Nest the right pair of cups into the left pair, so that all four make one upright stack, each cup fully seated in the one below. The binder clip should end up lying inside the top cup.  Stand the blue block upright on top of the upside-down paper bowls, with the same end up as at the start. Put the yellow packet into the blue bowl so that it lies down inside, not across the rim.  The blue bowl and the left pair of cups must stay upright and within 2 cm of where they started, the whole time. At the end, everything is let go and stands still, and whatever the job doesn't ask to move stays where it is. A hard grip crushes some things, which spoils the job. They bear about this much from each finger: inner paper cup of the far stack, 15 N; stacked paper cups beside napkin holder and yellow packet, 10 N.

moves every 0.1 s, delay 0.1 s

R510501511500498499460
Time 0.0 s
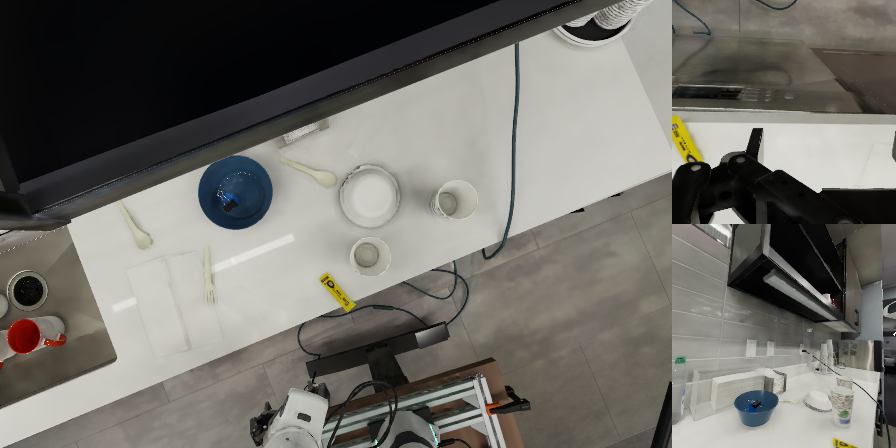C587 R473704172488599507410492458088e559618079

R521501522501496498460
R523501525501496498460
R529502531501495497460
R531502534501494497460
R534502538501493496467
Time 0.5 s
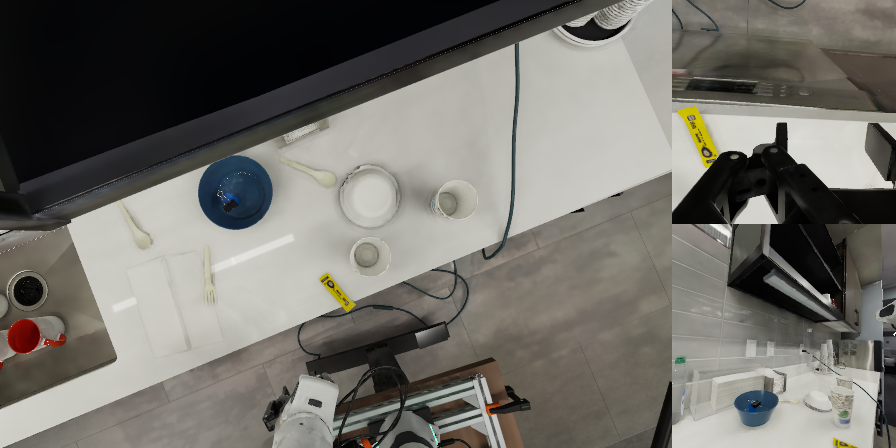C587 R479705178489599507411494454053e558617080

R526501531501495497476
R525500533501495497485
R526499536502494497495
R530498541502493497500
R524498534502494497500
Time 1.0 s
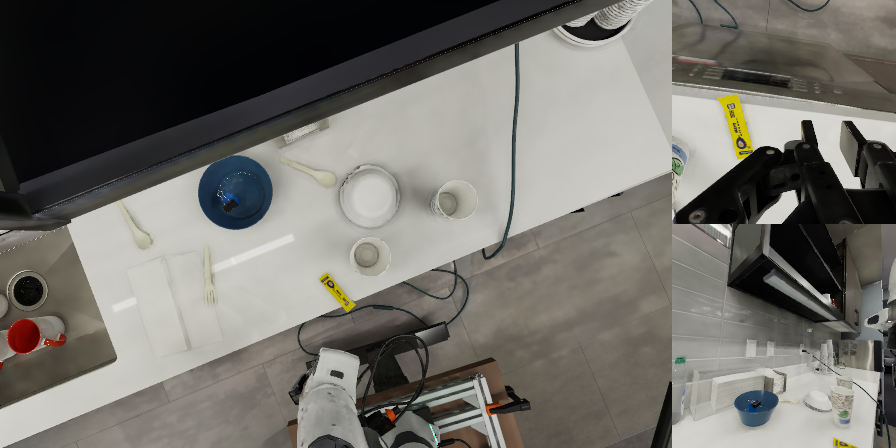C587 R490706188492599507414497449024e556615083

R525498535502494497500
R526498537502494497500
R531498541502493496500
R525498535501495497500
R526499536501495497500
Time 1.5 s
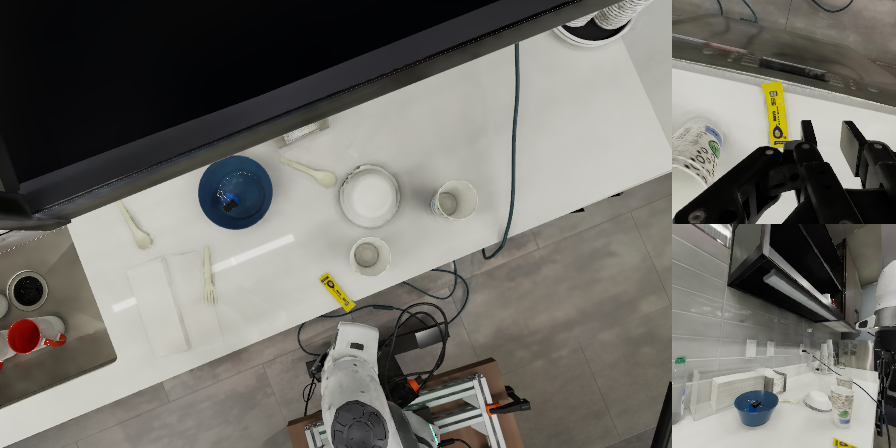C587 R500707199495600508418500443025e553612088

R527499538502494497500
R532499542502493496500
R526499535502494497500
R527499536501494497500
R528499538502494496500
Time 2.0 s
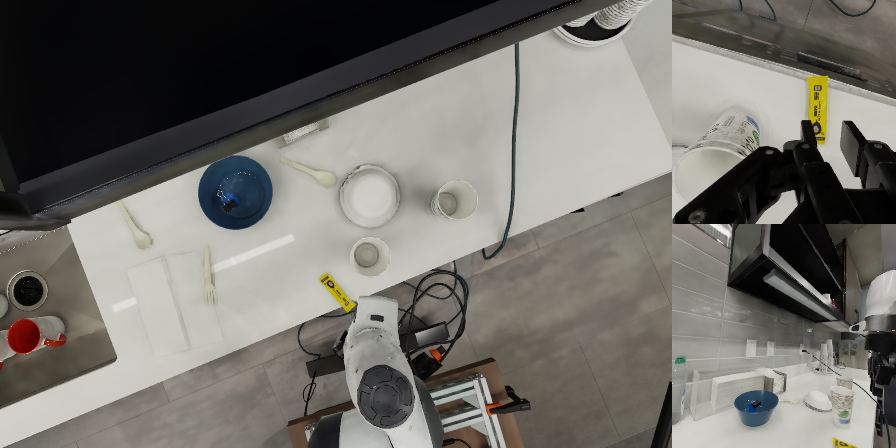C587 R510708209497600508422503438025e550609095

R533499543502493496500
R526499536502495497500
R528499537501494497500
R529500538501494496500
R534499542502493496500
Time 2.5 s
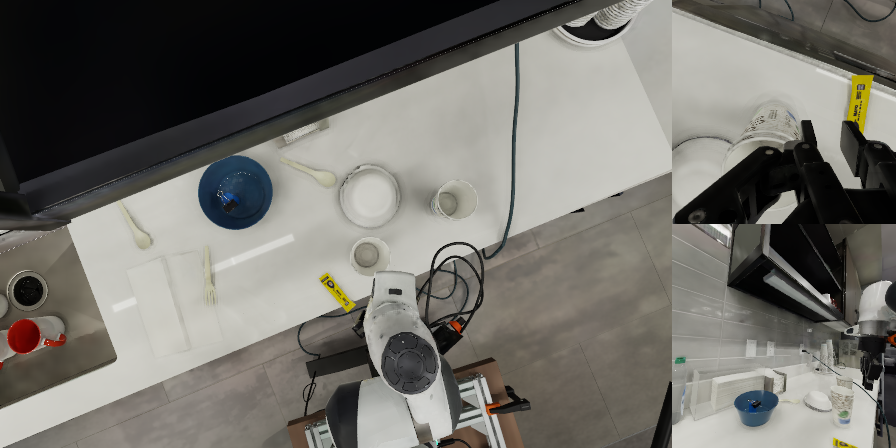C587 R519708219499600509426506433025e548607103

R527499536502495496500
R529500537502494496500
R530500539502494496500
R534500543502493496500
R529499535501494496500
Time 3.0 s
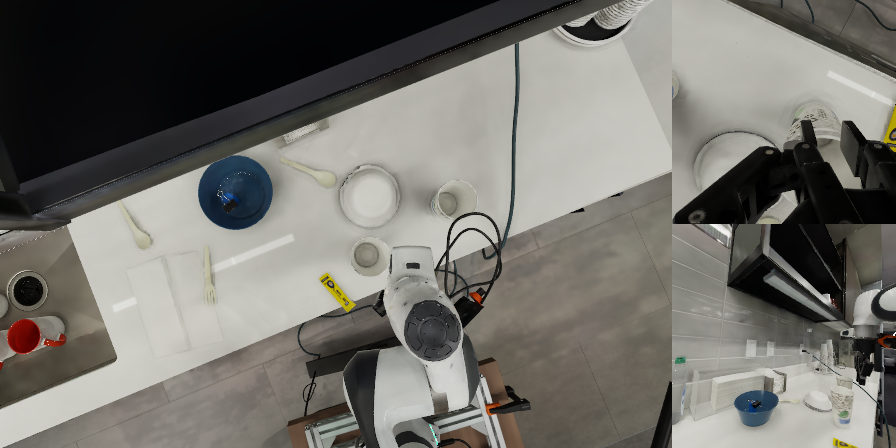C587 R529709230502599510431509428025e546606111

R530500537501494496500
R531499539502494496500
R535499543502493495500
R529499535502494496500
R531500537502494496500
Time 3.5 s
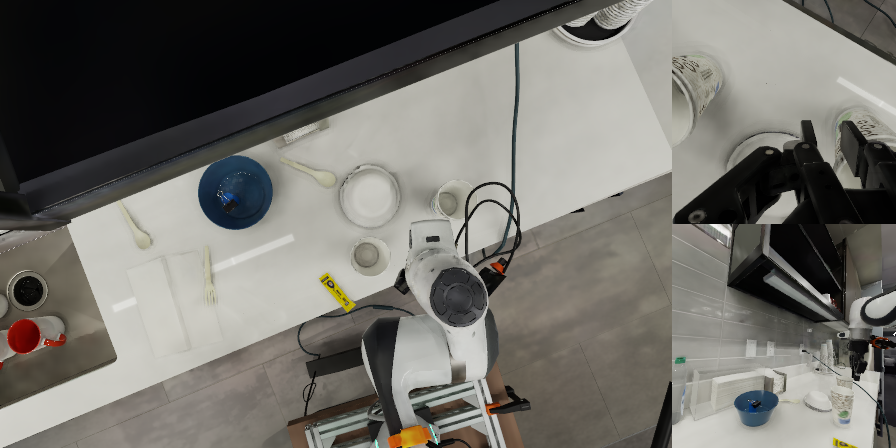C587 R539709241504599511436511424025e545606120

R531500538502494496500
R532500538502494496500
R529500536502495496500
R525500532501495496500
R521499528501496497500
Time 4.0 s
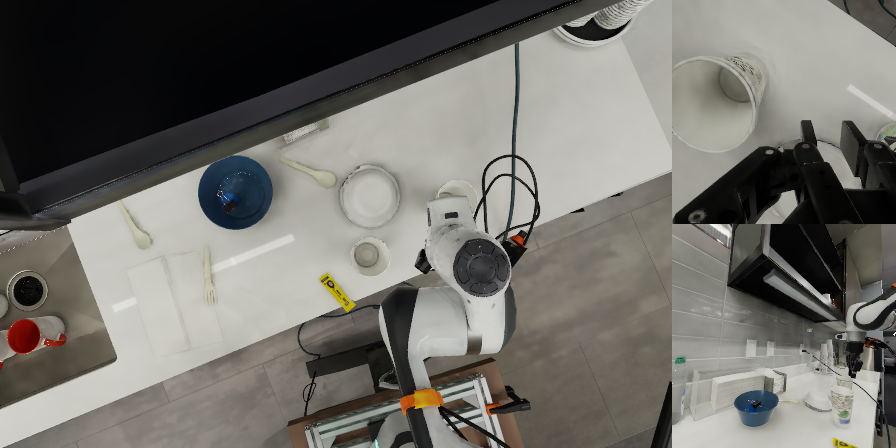C587 R549710251507599513441514421025e544606129

R518498525501496497500
R516498521502497498500
R514498519502497499500
R512498517502497499500
R511497516
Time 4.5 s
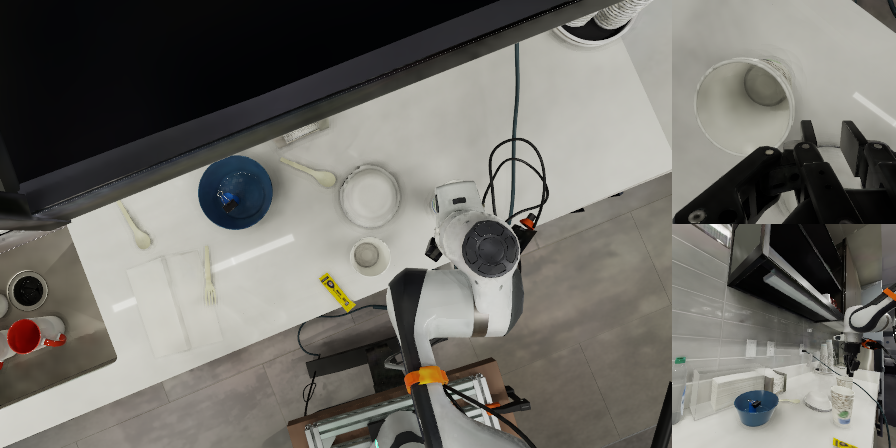C587 R554710256509599513444516419025e543607135

R510497516
R510498515
R508498513
R506498511
R504498509
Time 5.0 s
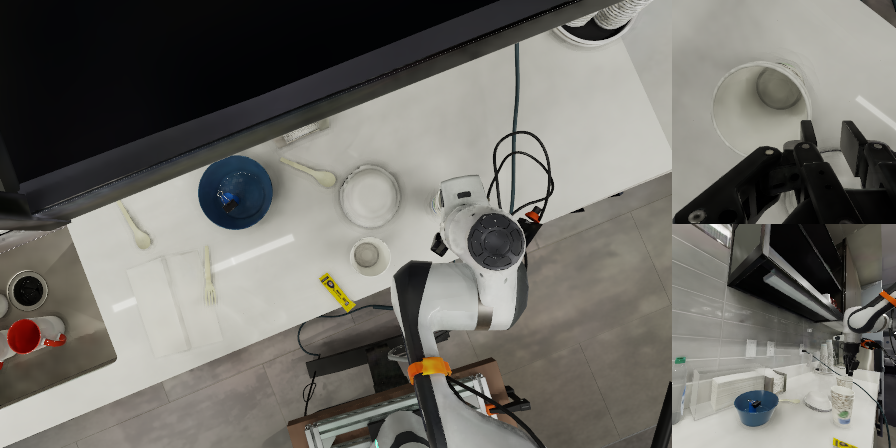C587 R556710259510599513445517418025e543607137

R503497508
R502497508
R502498507
R502499505
R501500503
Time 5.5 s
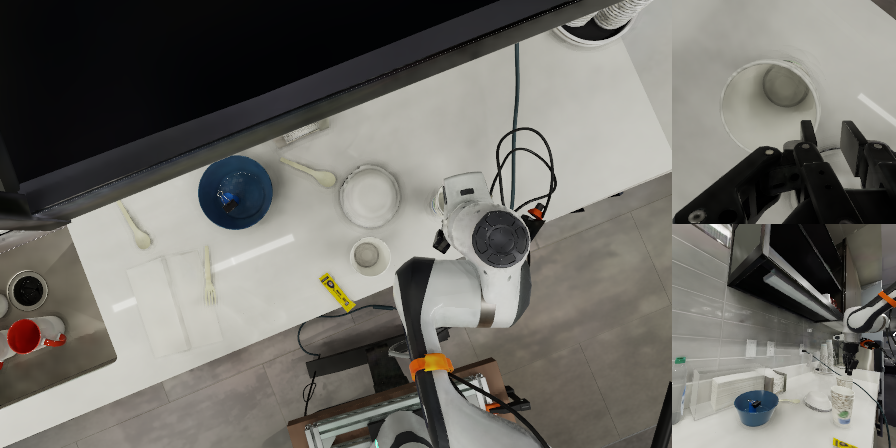C587 R557710260509599514446517418025e542608138

hold
hold
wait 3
R501510498
R503521497
R504531498
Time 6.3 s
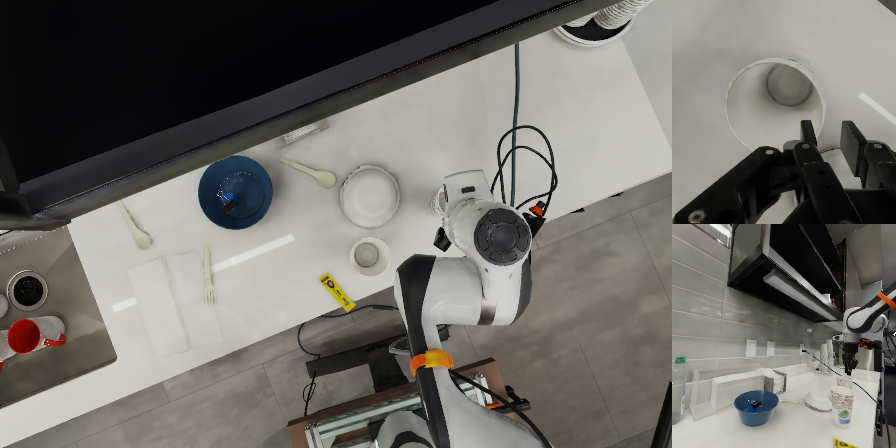C587 R557710261509598515446517418025e542608139

R504537498
R504538500
R503537500
R502526499
R501515498
